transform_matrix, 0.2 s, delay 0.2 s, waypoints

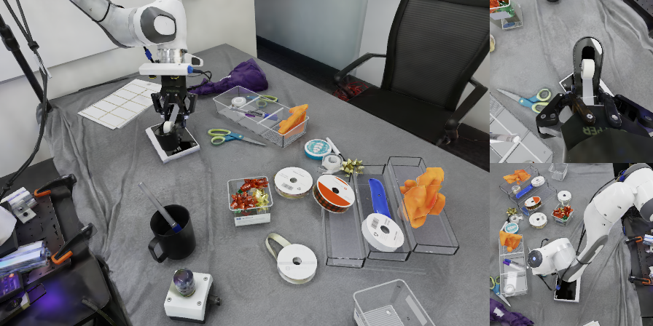R 531 92 79, -31 -32 -89, -72 69 1, 50. Camera 269 -716 624, 39 64 -66, 82 -58 -7
matrix: -0.616 -0.722 -0.315 0.531 -0.649 0.691 -0.317 0.092 0.447 0.009 -0.895 0.079; gripper: 0.050

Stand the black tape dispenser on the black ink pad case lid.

matrix: -0.549 -0.780 -0.299 0.537 -0.687 0.625 -0.370 0.149 0.476 0.002 -0.880 0.072; gripper: 0.010
